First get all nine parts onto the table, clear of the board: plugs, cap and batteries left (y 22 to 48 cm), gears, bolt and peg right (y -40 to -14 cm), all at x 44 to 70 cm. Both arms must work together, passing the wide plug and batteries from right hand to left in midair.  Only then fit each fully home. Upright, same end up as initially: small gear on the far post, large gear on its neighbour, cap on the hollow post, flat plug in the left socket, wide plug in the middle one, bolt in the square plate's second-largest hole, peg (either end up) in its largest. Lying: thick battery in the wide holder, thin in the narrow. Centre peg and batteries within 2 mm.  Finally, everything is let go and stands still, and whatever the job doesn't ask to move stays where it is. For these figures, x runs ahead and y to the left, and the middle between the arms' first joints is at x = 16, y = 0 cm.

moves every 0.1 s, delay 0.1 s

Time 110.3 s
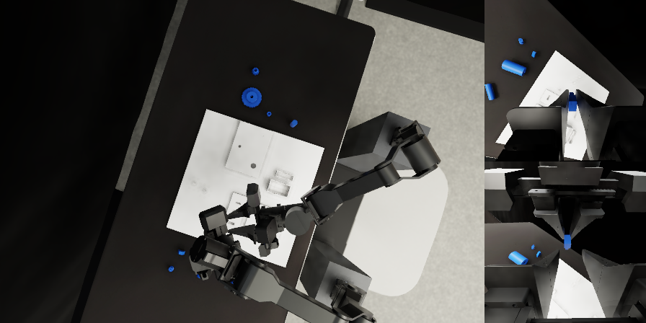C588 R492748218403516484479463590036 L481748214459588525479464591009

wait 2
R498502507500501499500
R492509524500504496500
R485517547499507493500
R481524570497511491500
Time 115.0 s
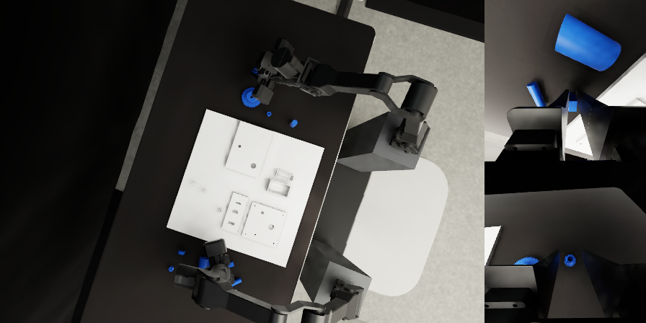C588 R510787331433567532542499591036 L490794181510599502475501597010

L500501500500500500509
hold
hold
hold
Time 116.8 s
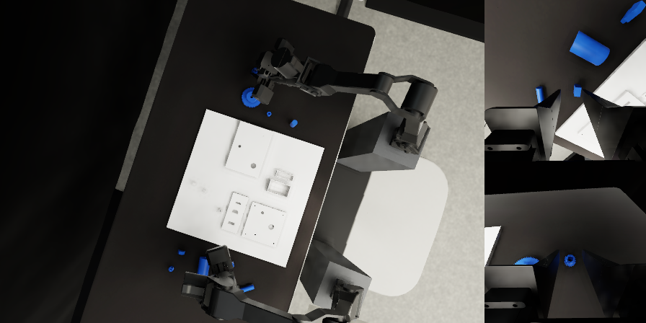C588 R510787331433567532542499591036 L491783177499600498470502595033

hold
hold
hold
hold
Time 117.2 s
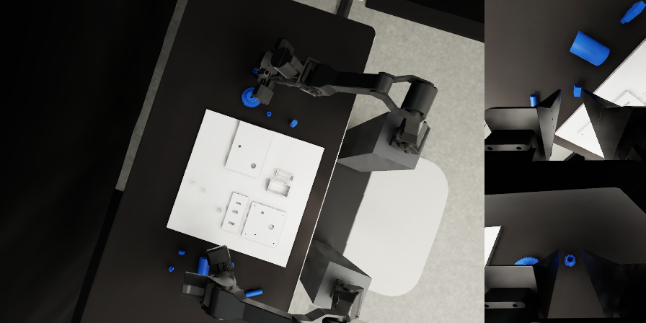C588 R510787331433567532542499591036 L491783177499600498470502595033

L501500499
L504500494500501503500
L509501488500503505500
L514502483500505508500
L518503479499506509500
L522505477499506510500
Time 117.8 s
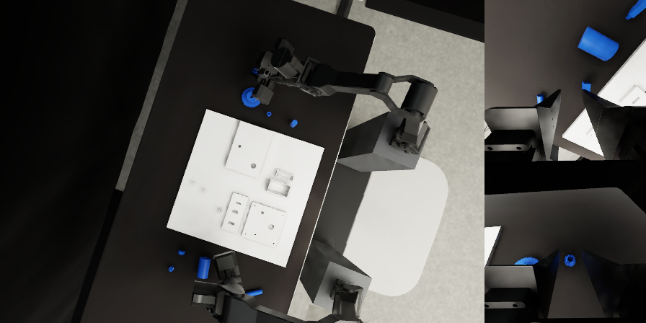C588 R510787331433567532542499591036 L495784173492600499475499597033

L524507477498507511500
L525510479497506510500
L524511482497506510500
L522510484497505508500
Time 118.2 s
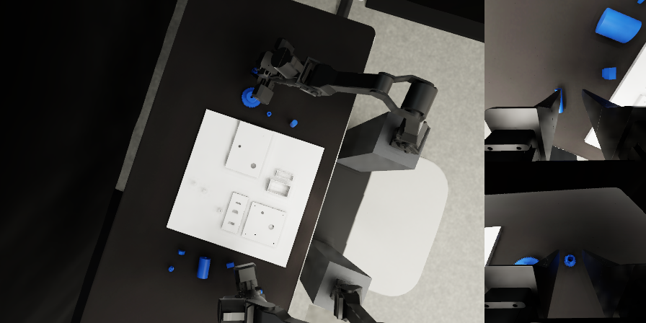C588 R510787331433567532542499591036 L505787164477597498484498599033

L517508488497503506500
L510505493498502504500
L504503497
L501500499
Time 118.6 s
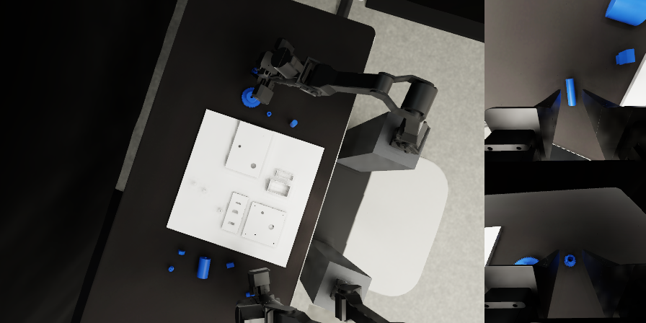C588 R510787331433567532542499591036 L511790160470595497488500599033

hold
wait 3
L500503502500494500500
L499507503500487500500
L499511502500490500500
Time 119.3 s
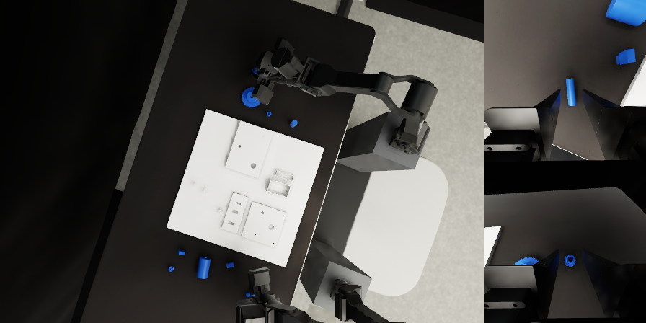C588 R510787331433567532542499591036 L511790160470595495484500599033

L499511500500496500500
L500509500
L500506500
L500506500
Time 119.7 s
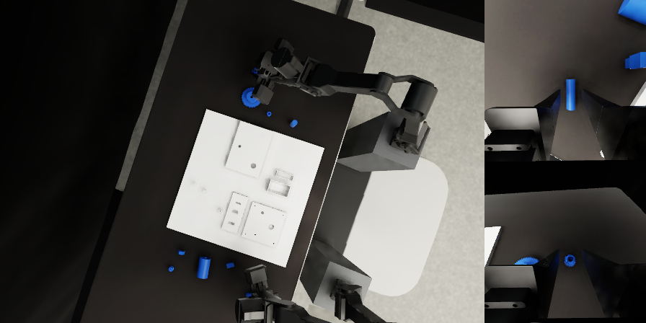C588 R510787331433567532542499591036 L511794161470595493477500597033

L500504500
L500502500
L500501500500500500474
L500501500500500500473
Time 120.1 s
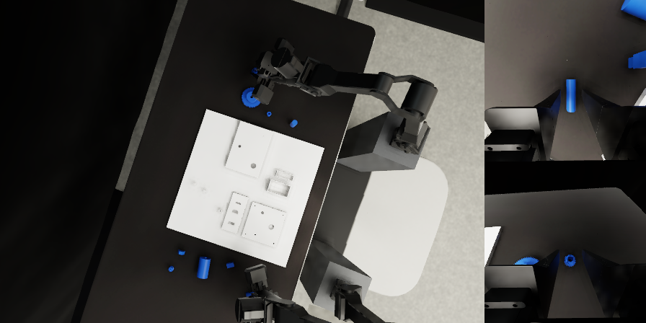C588 R510787331433567532542499591036 L511795161470595493477500597027

L501501500500500500486
hold
hold
hold
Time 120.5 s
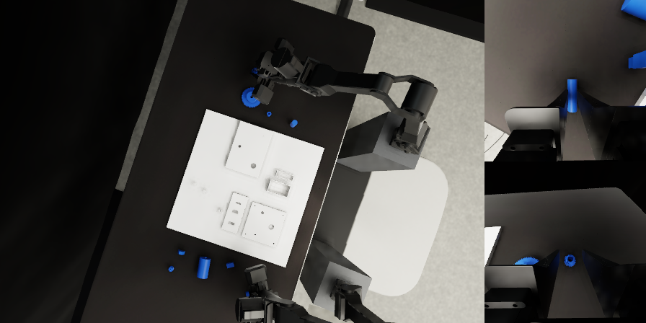C588 R510787331433567532542499591036 L511795161470595493477500597011

L500499500
L501497500
L500495500
L499493500
L492485502500503500490
L485477505500505500490
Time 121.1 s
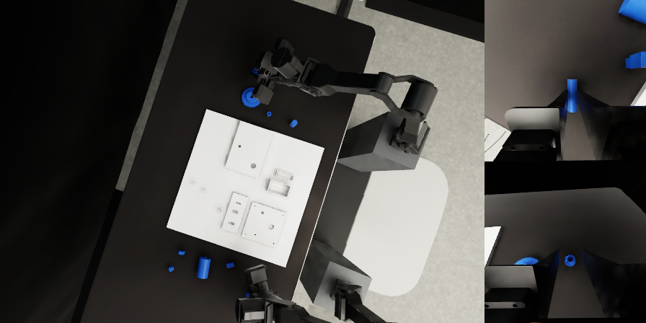C588 R510787331433567532542499591036 L510793161470595493477500597011

L488484503500503500490
L496495501
hold
hold
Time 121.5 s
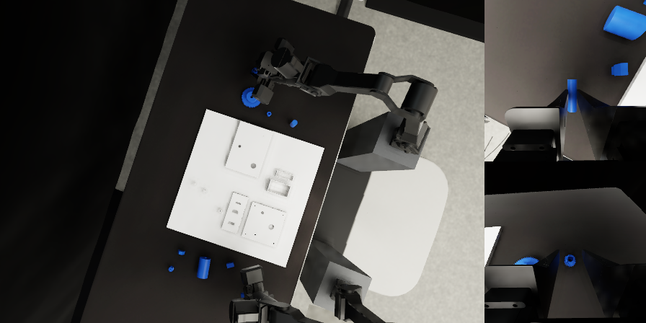C588 R510787331433567532542499591036 L507788162470595494481501598011

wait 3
L491501502500503500490
L470504508500509500490
L453508513500513501490
L460509512500512501490
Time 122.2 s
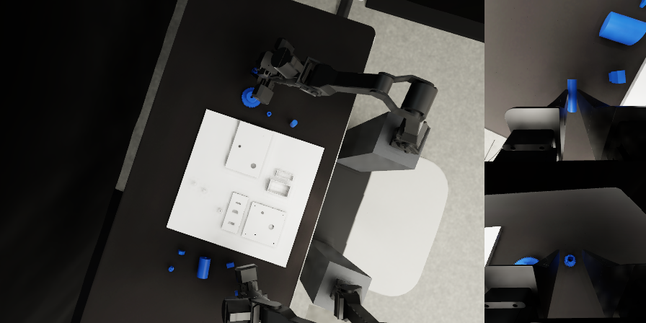C588 R510787331433567532542499591036 L500789163470595496488500599011

L480505506500506501490
L495501502
hold
hold
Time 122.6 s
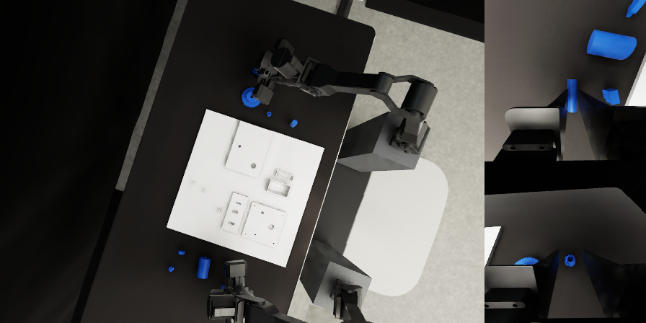C588 R510787331433567532542499591036 L492792166469595499496500600011

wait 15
L500505499
L499509499
L500509500
L500507500
L500504500
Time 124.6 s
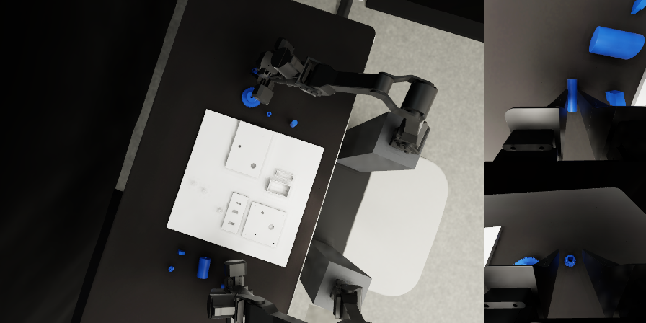C588 R510787331433567532542499591036 L492794165469595499496500600011

L500502500
L501501500500500500514
L501501500500500500513
L501501500500500500512
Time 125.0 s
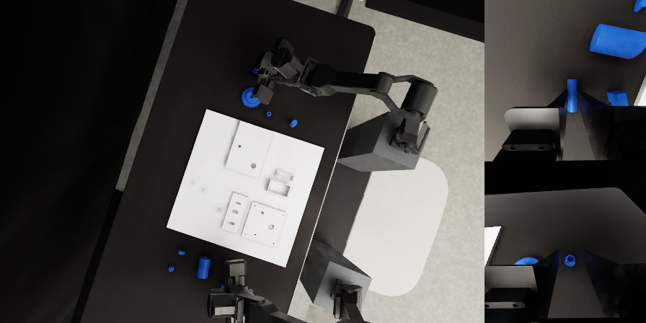C588 R510787331433567532542499591036 L492795165469595499496500600019

hold
hold
hold
hold
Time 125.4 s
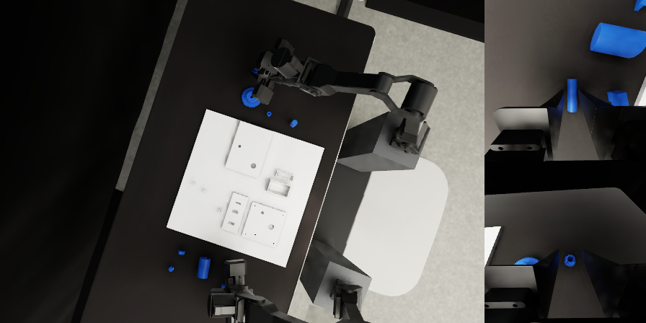C588 R510787331433567532542499591036 L492795165469595499496500600023

hold
L500492500
L500484500
L492477503500501501511
L485474505500502503511
L481473505500502503505
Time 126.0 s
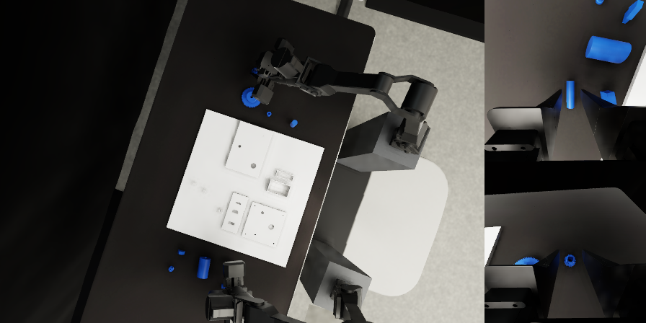C588 R510787331433567532542499591036 L490789166468595499497500600032

L482474506500502503500
L488484503
L496495501
hold
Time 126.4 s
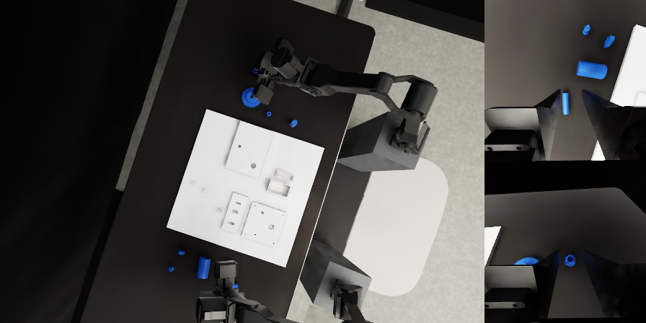C588 R510787331433567532542499591036 L484781168464593500499500600033

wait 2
L491500503500501501500
L469500508500503504500
L442502515500506509500
L425505521500508512500
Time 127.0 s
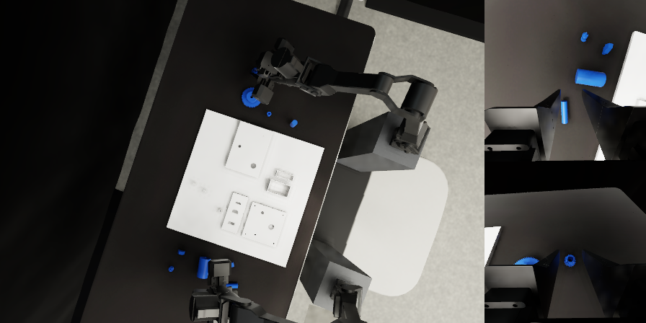C588 R510787331433567532542499591036 L476781170462592501501500600033

L423509523501508512500
L436511521501507510500
L459509514500504507500
L482504506500502503500
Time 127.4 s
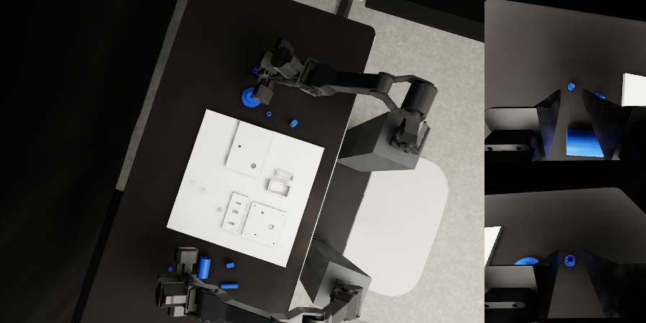C588 R510787331433567532542499591036 L449786178449586506511500599033

L495501502
hold
hold
hold
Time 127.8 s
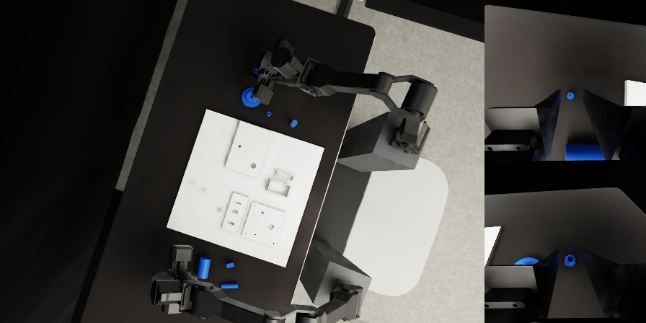C588 R510787331433567532542499591036 L447787178448585506512500599033

hold
L500505500
L500511500
L500515501
L500516500
L499511500
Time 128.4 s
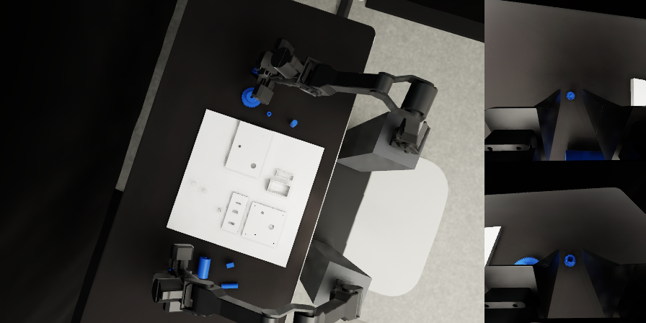C588 R510787331433567532542499591036 L447791178448585506513500599033

L500508500
L500506500
L500504500
L500502500
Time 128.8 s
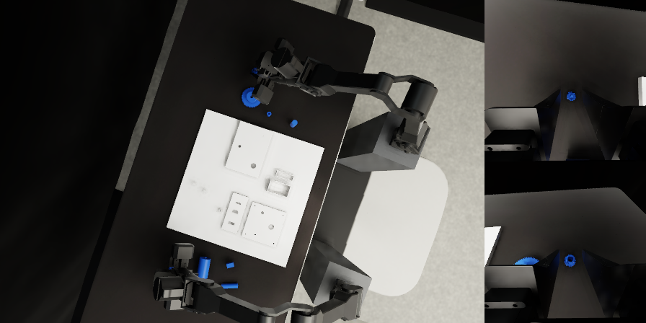C588 R510787331433567532542499591036 L447794178448585506513500599033

L500500500500500500473
L500500500500500500473
L500500500500500500487
hold
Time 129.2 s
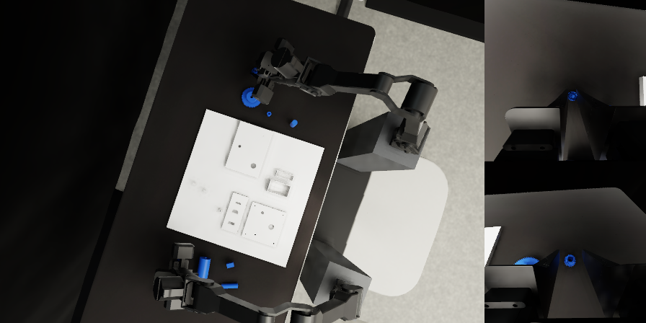C588 R510787331433567532542499591036 L447795178448585506513500599010

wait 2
L500499500
L500497500
L500495500
L500493500
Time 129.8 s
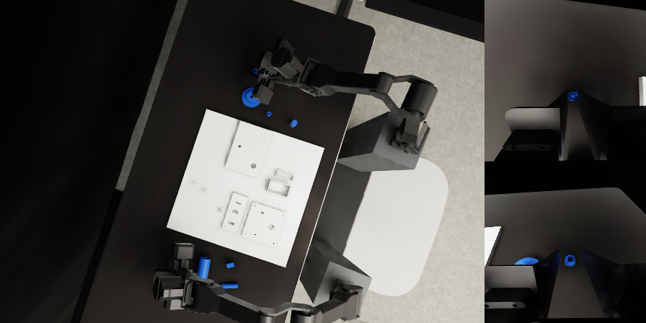C588 R510787331433567532542499591036 L447794178448585506513500599010

L505485506500502500500
L511479512500503500500
L514475516500504500500
L515476516500505500500
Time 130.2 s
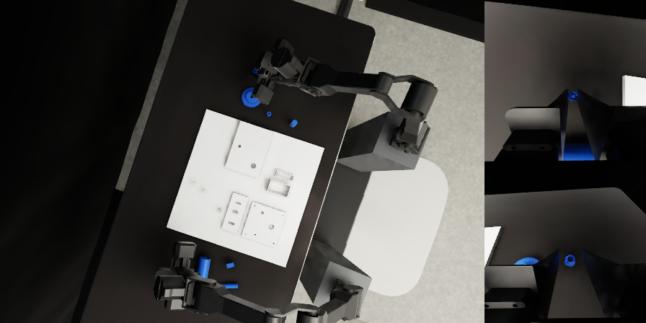C588 R510787331433567532542499591036 L449788182448585508515500599010

L509486510500503500500
L503495503
hold
hold
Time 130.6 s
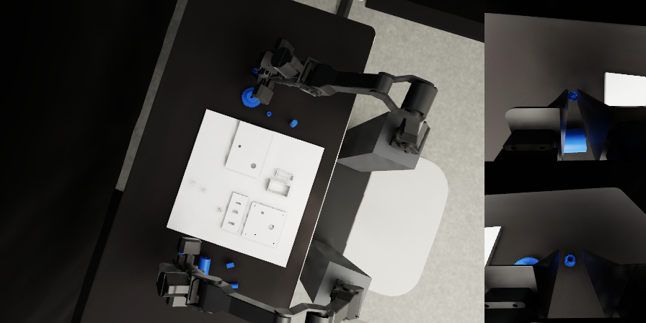C588 R510787331433567532542499591036 L452783185448585510519500598010

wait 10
L507501514500503500500
L527505547500511500500
L553508580500521500500
L573512592500526500500
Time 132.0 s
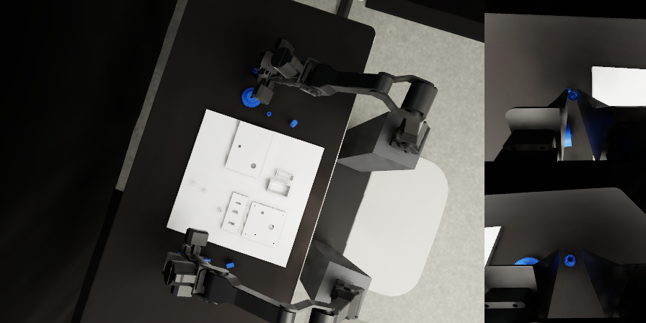C588 R510787331433567532542499591036 L459784197450585515529500596010

L575512578500524500500
L555508549500516500500
L524503519500506500500
L504499503
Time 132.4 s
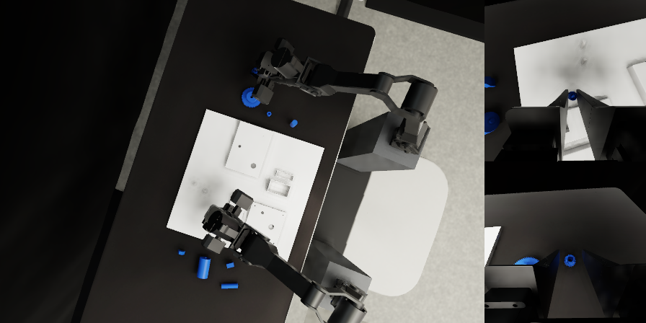C588 R510787331433567532542499591036 L484788223456585529555500584010

hold
hold
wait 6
L501502499
L501505499
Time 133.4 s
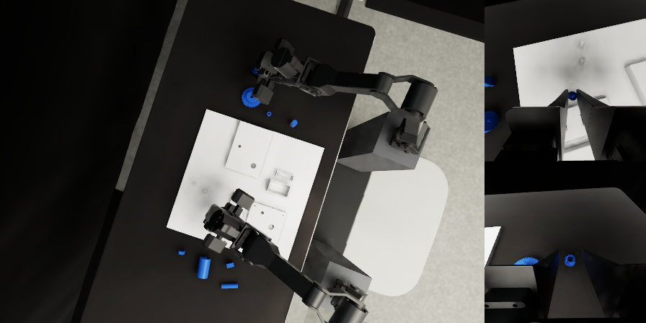C588 R510787331433567532542499591036 L484787223456585529554500584010

L501504499
L500502500
L500503500
L500503500
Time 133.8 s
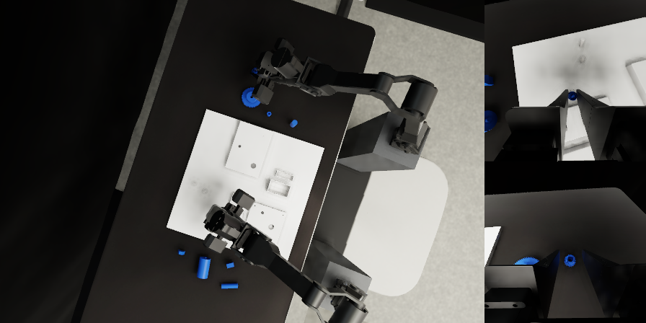C588 R510787331433567532542499591036 L484788223456585529554500584010

L500503500
L500503499
L501503500
L500503500
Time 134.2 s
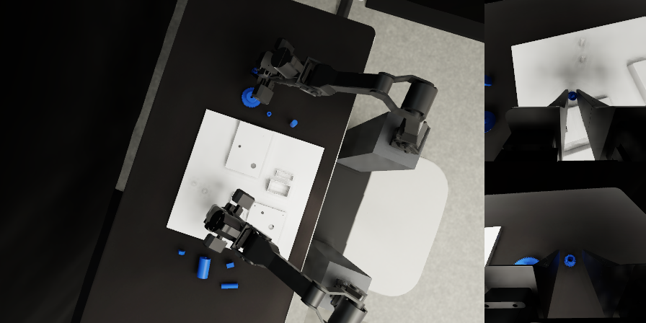C588 R510787331433567532542499591036 L484789223456585529554500584010

L500503500
L501504500
L500503500
L501504500
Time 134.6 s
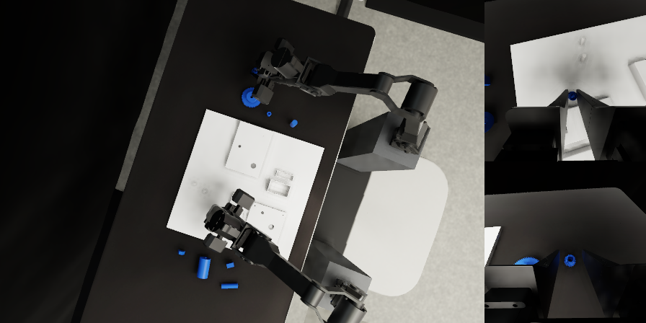C588 R510787331433567532542499591036 L484790223456585529554500584010

L500504499
L500503500
L500500500
hold
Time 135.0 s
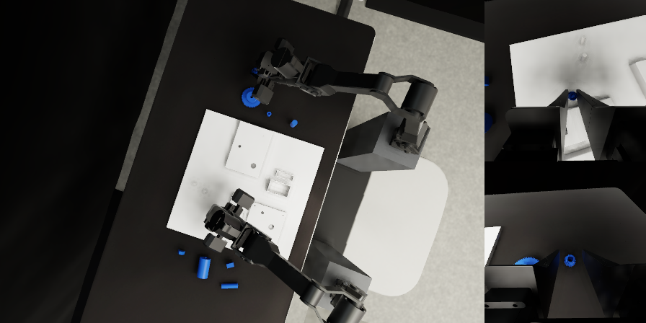C588 R510787331433567532542499591036 L484790223455585529554500584010

hold
hold
hold
L500501500500500500510
L500501500500500500510
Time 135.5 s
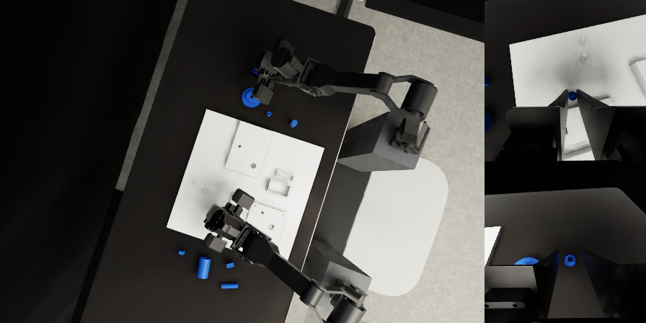C588 R510787331433567532542499591036 L484790223456585529554500584012

L500501500500500500507
hold
hold
hold
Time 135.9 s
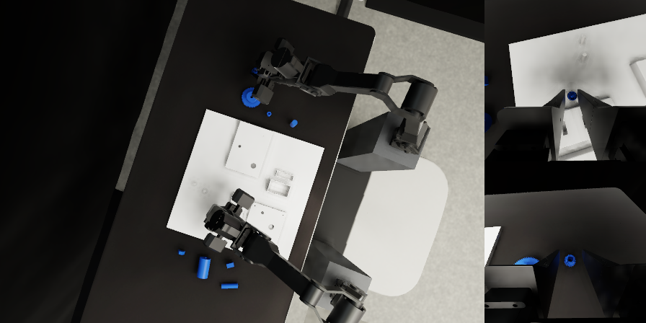C588 R510787331433567532542499591036 L484790223456585529554500584019

hold
L501488500
L501476499
L501470491500498500516
L502473484500495499516
L501485488500496499505
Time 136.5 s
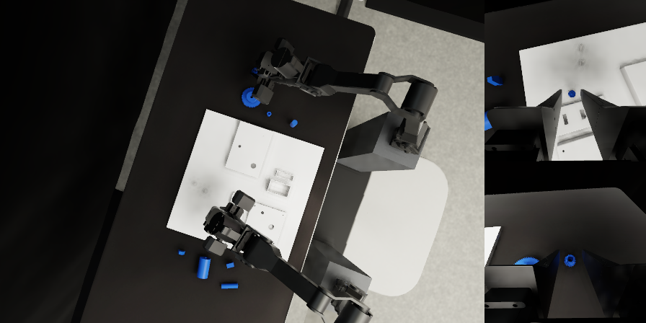C588 R510787331433567532542499591036 L484782221456585528553500585033

L500494496
hold
hold
hold
